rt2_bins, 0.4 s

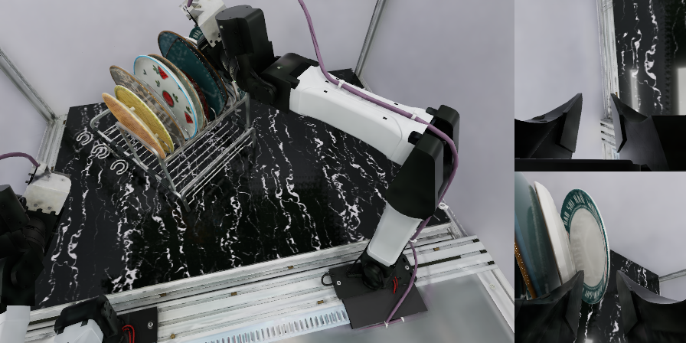R 449 -54 350, 96 16 -21, 24 -86 46, 39. L 186 412 200, 72 43 -54, -7 -74 -67, 36. Camera -120 2 716, 56 -11 -82, -20 -98 0

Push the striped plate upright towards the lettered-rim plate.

0 90 116 144 131 126 129 136 128 128 128 128 128 128 151
